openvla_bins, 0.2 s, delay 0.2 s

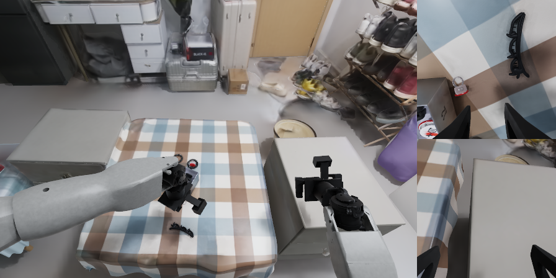R 346 135 697, 8 -20 98, 99 -9 -10, 89. L -106 230 724, -2 67 75, -49 64 -59, 33. Base. Camera 783, 2 -68 -73

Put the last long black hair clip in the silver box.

128 128 128 128 128 128 253 124 143 135 129 126 127 97 128 128 128
